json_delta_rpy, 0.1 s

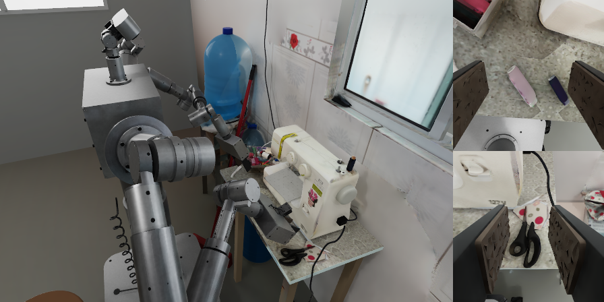R 338 -368 177, 73 0 -68, 0 -100 0, 28. L 378 45 100, 42 -14 -90, 16 -96 23, 60. Camera -45 -804 821, 31 77 -56, 93 -38 0

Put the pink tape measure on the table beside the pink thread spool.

{"left": {"position": {"x": 0.6, "y": 0.8, "z": 0.1}, "rotation": {"roll": -0.1, "pitch": -0.1, "yaw": -0.2}}}
